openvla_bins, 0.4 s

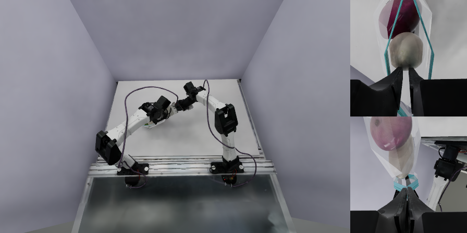R -19 -33 923, -73 50 46, 49 86 -15, 3. L -126 11 892, 2 5 100, 45 89 -6, 10. Camera 951, -2 -50 -87

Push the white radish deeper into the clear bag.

128 128 128 128 128 128 0 129 127 129 128 128 128 27
